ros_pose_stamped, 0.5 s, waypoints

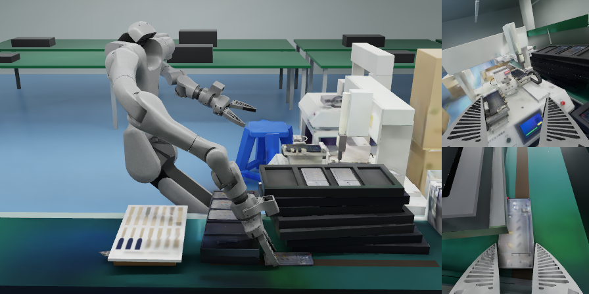R 640 -350 18, 44 16 -89, 35 -94 0, 71. L 367 255 307, 94 -1 -35, -11 -96 -27, 119. Camera 948 -1736 922, -32 88 -34, 94 34 0
right_pose: {position: {x: 0.6400, y: -0.3496, z: 0.0183}, orientation: {x: -0.955, y: -0.173, z: -0.236, w: 0.042}}
right_gripper: {position: 0.0714}
left_pose: {position: {x: 0.3667, y: 0.2554, z: 0.3068}, orientation: {x: -0.812, y: 0.122, z: -0.566, w: 0.080}}
left_gripper: {position: 0.1189}

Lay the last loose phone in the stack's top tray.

right_pose: {position: {x: 0.6554, y: -0.3922, z: 0.0436}, orientation: {x: -0.955, y: -0.174, z: -0.236, w: 0.042}}
right_gripper: {position: 0.0596}
